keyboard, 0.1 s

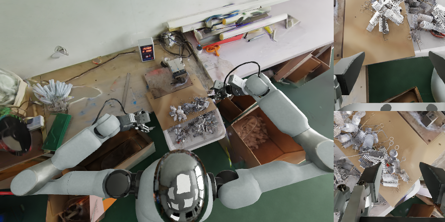R 261 881 464, -47 83 30, 33 -15 93, 51. L -77 910 304, 60 73 32, 29 18 -94, 84. Camera 1090, 1 93 37, 100 -1 0

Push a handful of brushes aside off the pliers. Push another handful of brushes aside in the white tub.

R> a1 r2 x5 L> a2 r1 w2 x10
